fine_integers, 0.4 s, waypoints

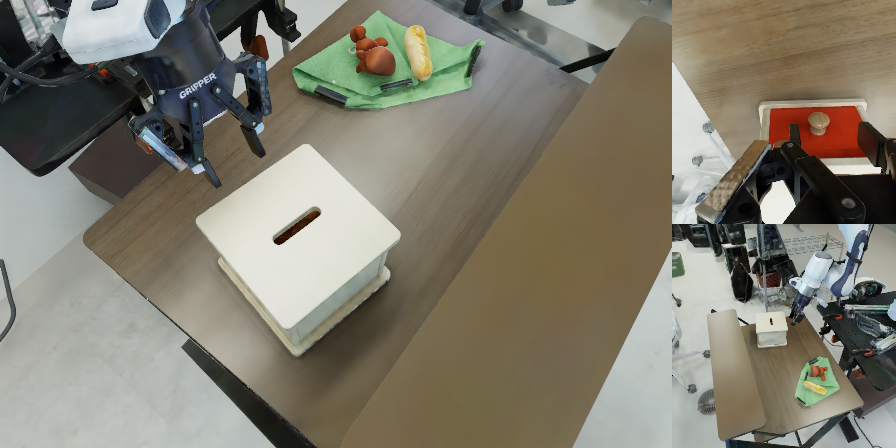R 543 -121 104, 34 -3 -94, 11 99 1, 55. Camera 820 -266 535, -30 34 -89, 74 67 1
54286,-12073,10441,1610,27886,-195,5516

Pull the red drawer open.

56516,-12306,5723,1569,27726,-257,5536
